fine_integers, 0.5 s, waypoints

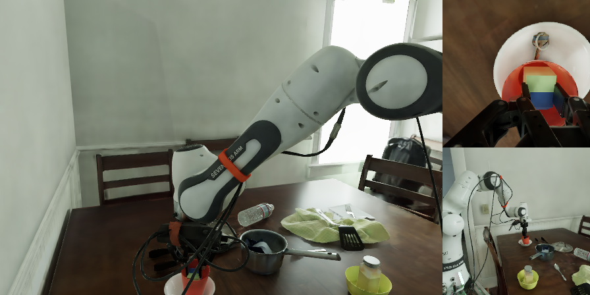R 655 55 83, -1 -6 -100, 86 51 -4, 31. Camera 185 565 578, 60 -77 -22, -79 -62 3
65499,5490,8308,15474,27084,-948,3148

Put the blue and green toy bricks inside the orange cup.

66289,5181,7496,15448,26890,-854,35
